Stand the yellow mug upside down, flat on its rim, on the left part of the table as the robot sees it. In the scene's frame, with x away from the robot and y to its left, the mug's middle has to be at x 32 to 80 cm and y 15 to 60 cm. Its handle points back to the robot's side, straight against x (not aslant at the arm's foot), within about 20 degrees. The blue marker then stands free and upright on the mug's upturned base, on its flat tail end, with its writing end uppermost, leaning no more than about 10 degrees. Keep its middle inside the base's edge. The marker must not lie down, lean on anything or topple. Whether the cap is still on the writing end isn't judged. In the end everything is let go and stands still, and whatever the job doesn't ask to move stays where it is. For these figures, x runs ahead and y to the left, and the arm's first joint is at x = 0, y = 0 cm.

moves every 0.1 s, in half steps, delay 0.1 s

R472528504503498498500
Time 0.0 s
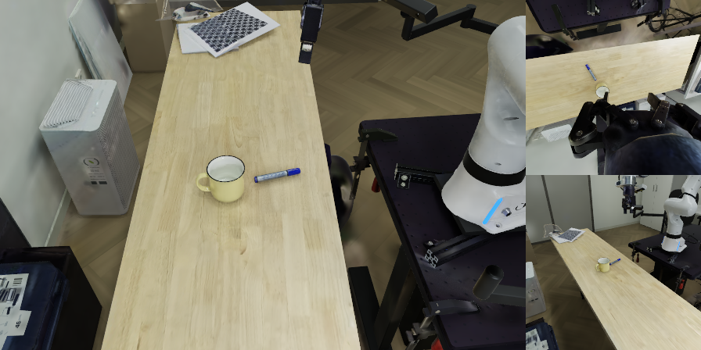C546 R518618438487596476488475404088e639531424

R447554507507498496500
R416582511509496495500
R409586510508494493500
R408586513507492492500
R408588513507492492500
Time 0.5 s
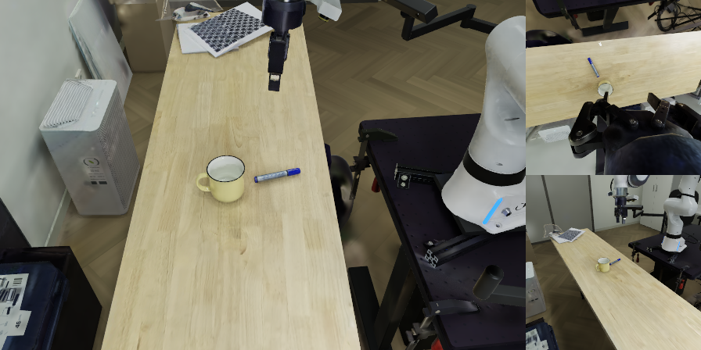C546 R502635440493598482491482402088e616528424

R408588513507492489489
R411588513507490489489
R410590512508488486477
R414592510507488484487
R419594511507486480478
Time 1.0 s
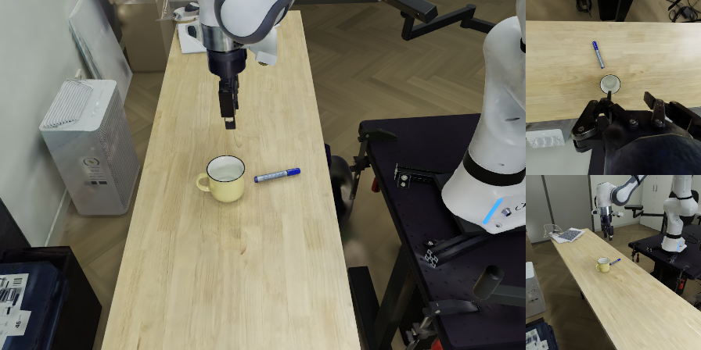C546 R480660443506599490499490401071e578538420

R420592513507486480488
R427590514508486477490
R436588513510484476500
R456590511510482474500
R470594512512482473500
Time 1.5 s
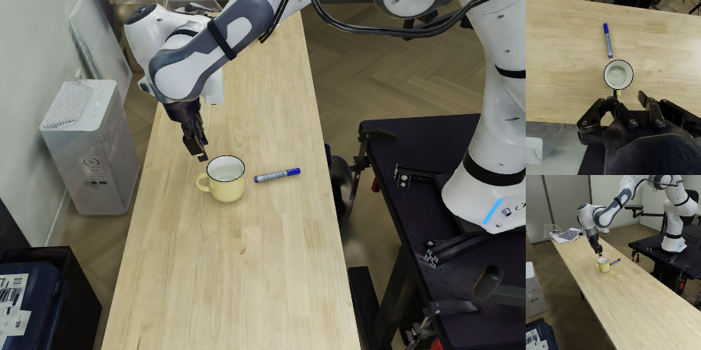C546 R463686446527596500512497401053e549563418

R486554508507490484500
R490510503
R499480503
R502490499
R501508497
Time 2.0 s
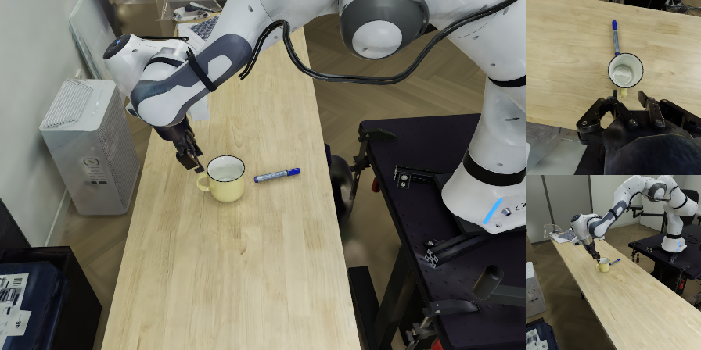C546 R461695447535593506518500402053e541576418

hold
R499494503
R500496500
hold
hold
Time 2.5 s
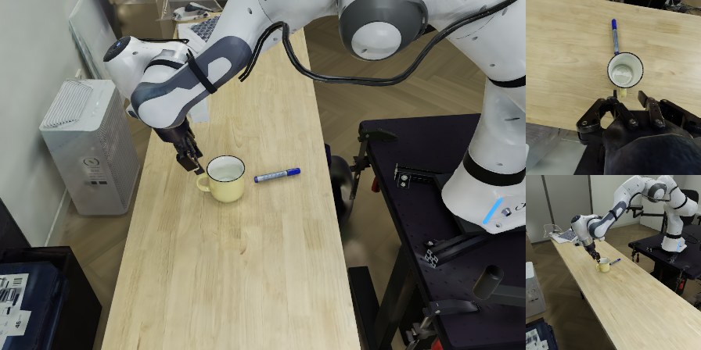C546 R460695447535593506518500402053e540578418

hold
R501538502500502500491
R499576503500504500491
R502590503501504502493
R505572504
R507536501
R507526501
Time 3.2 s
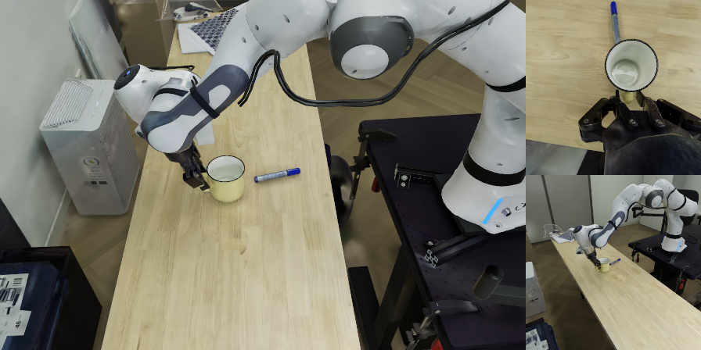C546 R462712448536593506516501401044e538586419

R503516501
R499504498
R496498498498500501460
R499500498498500501460
R499500498498500501460
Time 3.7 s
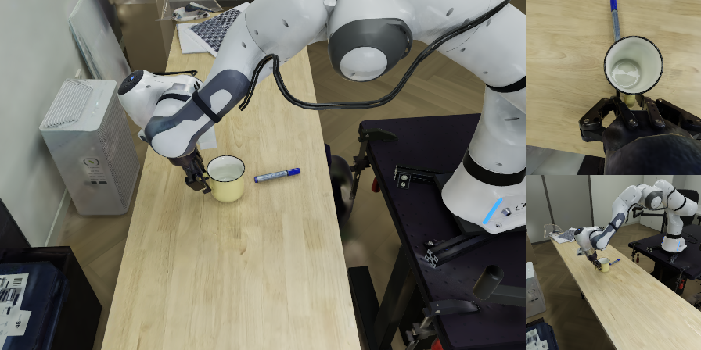C546 R463714448535593506516501401037e537587419

R499500498500500500469
R500500500500500500479
R500500500500500500485
R500500500500500500485
R500470500498498508485
R497440499497494515490
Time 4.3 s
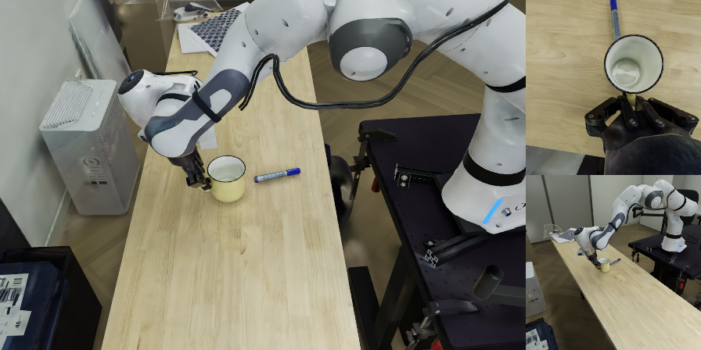C546 R463714448534594506516500401016e538584419

R502428496494484526490
R507442492493476532490
R509466488490470535490
R510468485487468535490
R507466484485470534490
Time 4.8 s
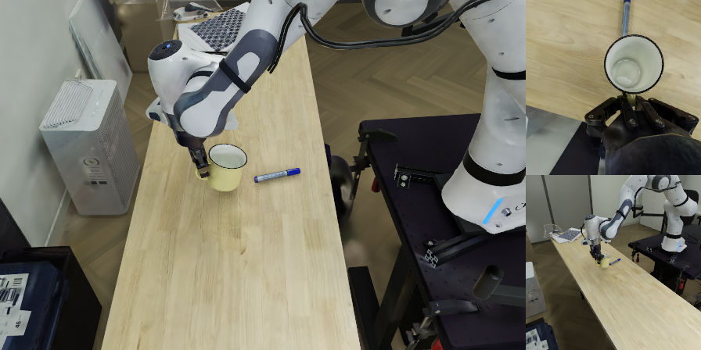C546 R462700446508600503536500407016e548564420

R509472483484470532490
R508480482482472529490
R504480482483472526490
R502480483482472524490
R504480482482474524490
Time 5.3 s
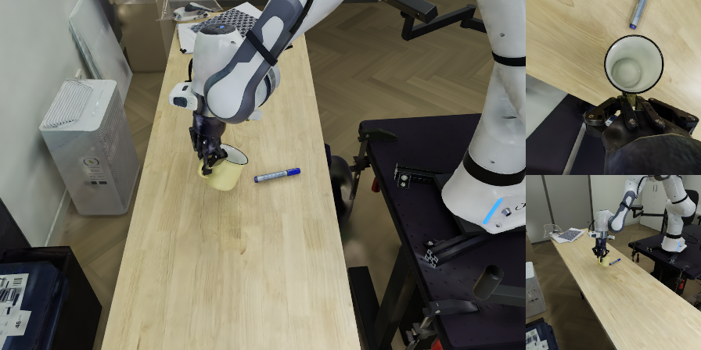C546 R464694441484598487560499420016e558553431

R505482481481476522490
R504482482480476521490
R502482478477472520490
R502484478477470520490
R504486479472470520490
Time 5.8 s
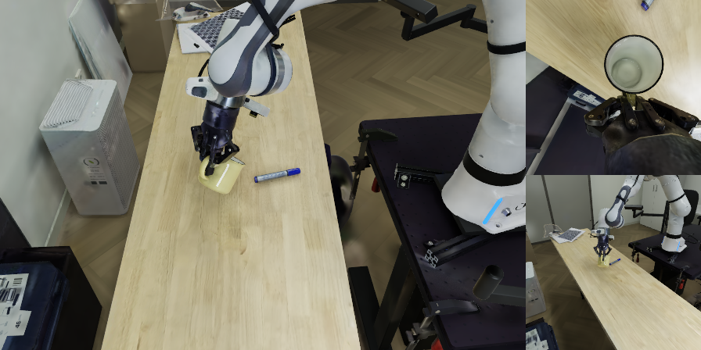C546 R465690436472589464578499438016e565553446

R504484475470468519490
R503486473467466519490
R502490476468466516490
R503494473467466514490
R504496475467464512490
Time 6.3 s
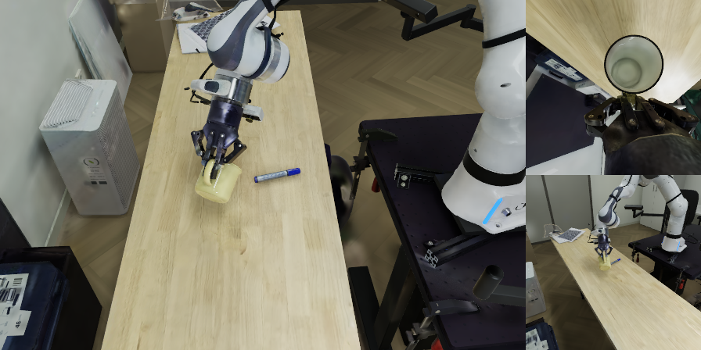C546 R468688429476570433594499465016e568561462

R505500476465464508490
R505502476466466505490
R504512479471470502490
R504518482476472502490
R500524488487482501490
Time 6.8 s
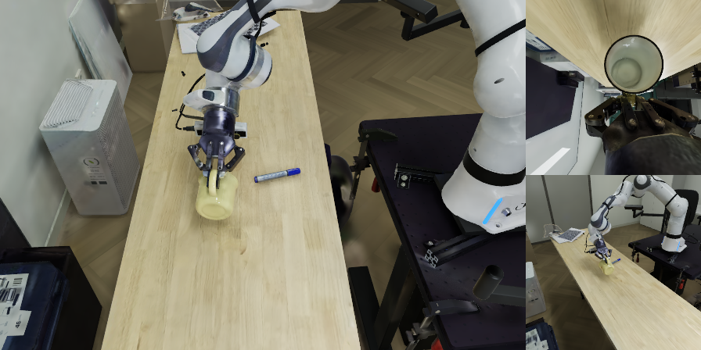C546 R470689422496546411600500495016e564579472

R496530498495494498490
R501516502
hold
hold
hold
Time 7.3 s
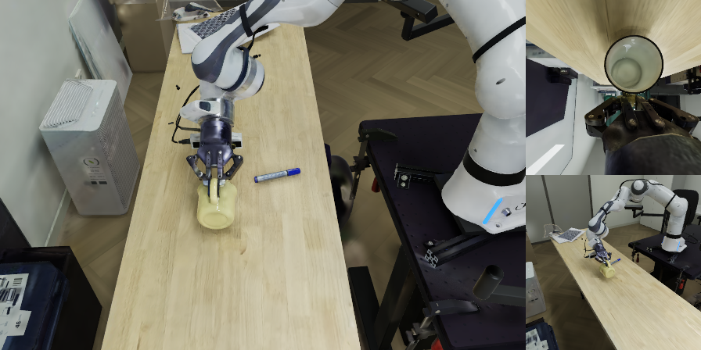C546 R470694421500542409600499500016e560587472

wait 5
R498504501
R498510501
R500514500
R500516500
R500516500
R498516501
R499516498
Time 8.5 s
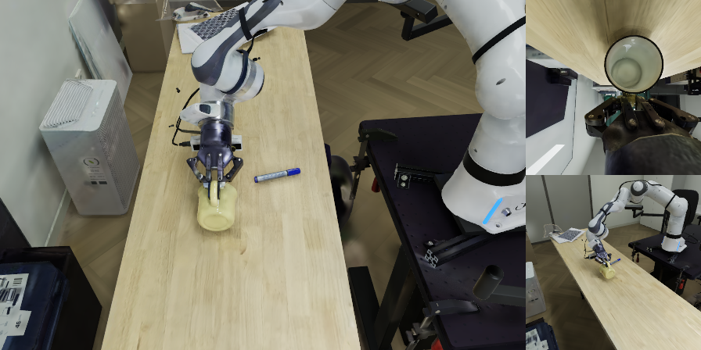C546 R470696421501542409600499500016e560589472

R498516501
R498516501
R498518501
R500522500
R500528500
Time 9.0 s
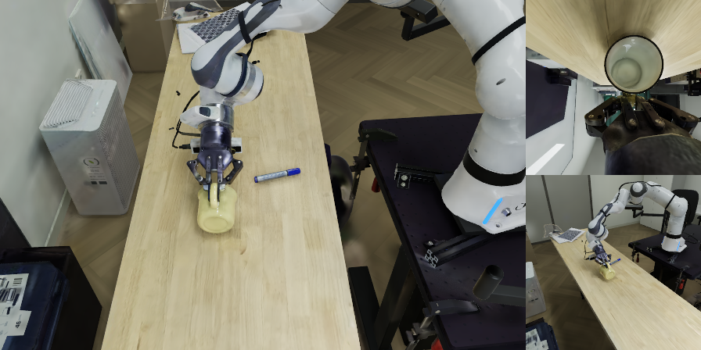C546 R470698421501541409600499500016e559590473

R500500500500500500490
hold
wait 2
R500502500500500500514
R500502500500500500514
R500500500514500501514
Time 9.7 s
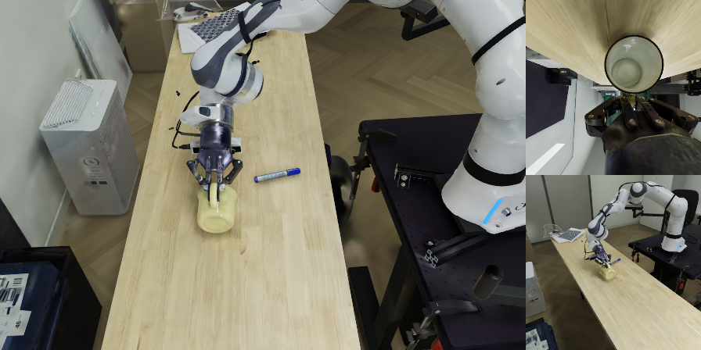C546 R470697421501541409600499501020e559589472

R501498502528500500506
R503496501539500501500
R503500501544500500500
R505508504548500500500
R506506503550500499500
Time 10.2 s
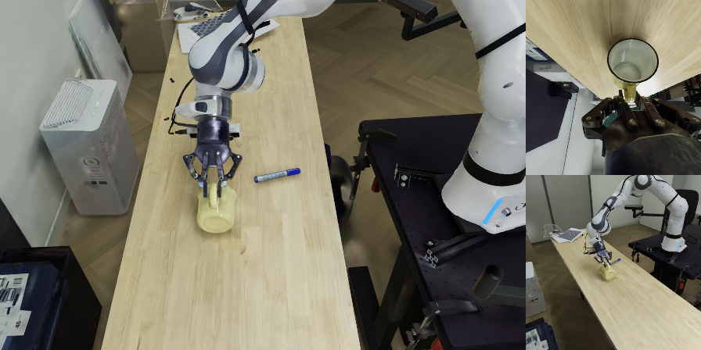C546 R470696422500565424600500500030e559574464

R503502505553500500500
R504504507553500500500
R504506507553500500500
R502508508553500500500
R501506511555500499500
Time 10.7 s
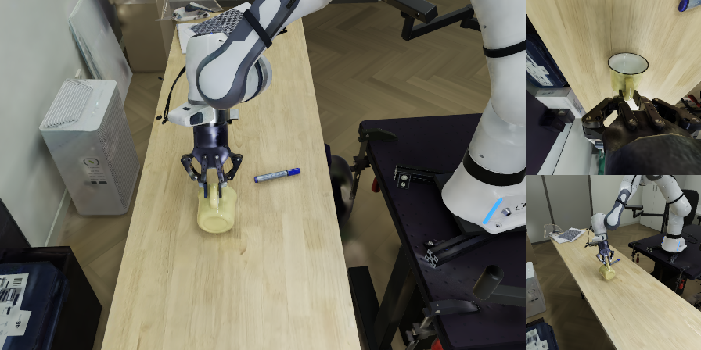C546 R470696422500592462600500500030e559558444

R500504509555500499500
R500504509553500500500
R501506511551500501500
R501506513551500501500
R498502513552500503500
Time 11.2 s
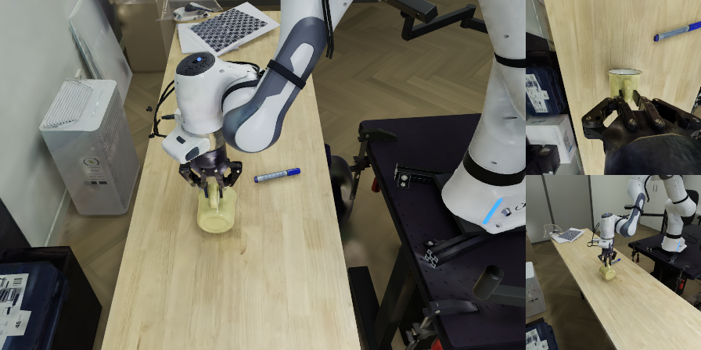C546 R470696424501600508600499500030e557553421

R499502510551500501500
R496504509553500500500
R494506510554498502500
R493504508554498502500
R496504509554500502500
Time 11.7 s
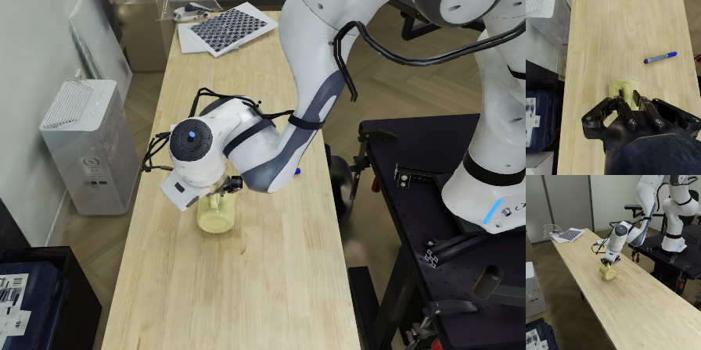C546 R471696426500585552600499500030e555558401

R492502509553500500500
R492504507548498500500
R494506506544498500500
R494504506538498502500
R493504504532498500500
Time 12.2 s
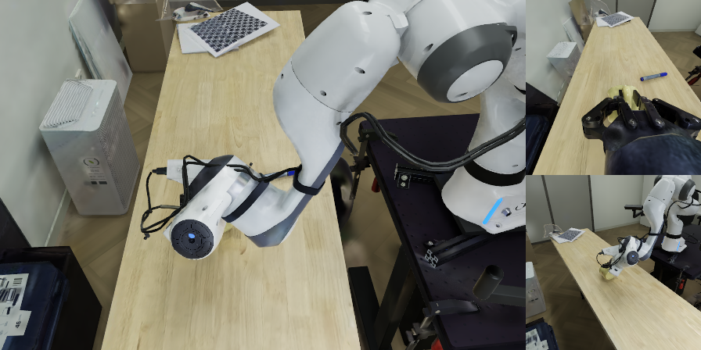C546 R471697427500555584600500500030e552572383

R495504503525500500500
R495504503522500502500
R495504503512498500500
R496502500
R497500502500498500471
